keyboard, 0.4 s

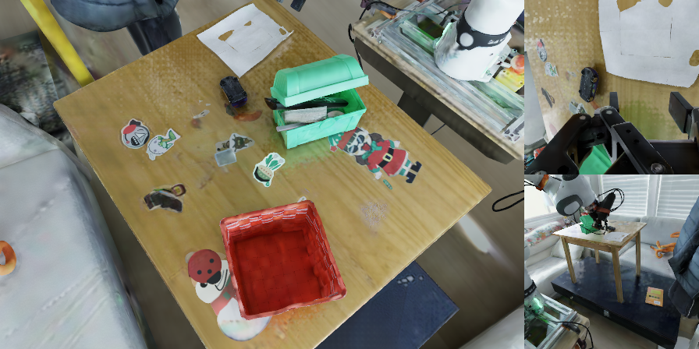R 49 455 586, -48 74 -46, 62 66 43, 52. Camera 548, 0 89 45, 100 0 0

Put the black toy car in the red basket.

> a43 r17 s60 i5 e6 l18 z2
